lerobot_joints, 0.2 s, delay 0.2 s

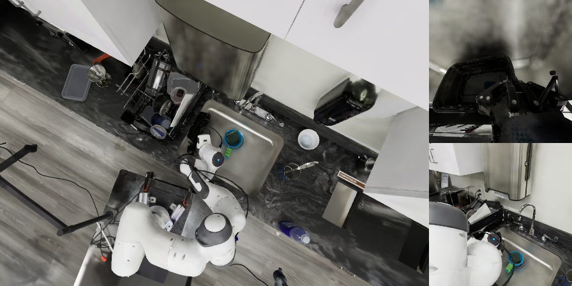R joints -82 68 44 -134 -51 167 -70, 464 -22 89, 22 56 -79, -92 39 2, 12. Camera 304 -224 1346, 16 5 -99, 31 -95 0
{"j1.pos": -81.7, "j2.pos": 68.4, "j3.pos": 44.2, "j4.pos": -133.8, "j5.pos": -50.6, "j6.pos": 166.8, "j7.pos": -70.2, "grip.pos": 13}

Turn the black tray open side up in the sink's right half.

{"j1.pos": -91.4, "j2.pos": 64.9, "j3.pos": 52.4, "j4.pos": -137.9, "j5.pos": -48.8, "j6.pos": 159.3, "j7.pos": -71.6, "grip.pos": 0}
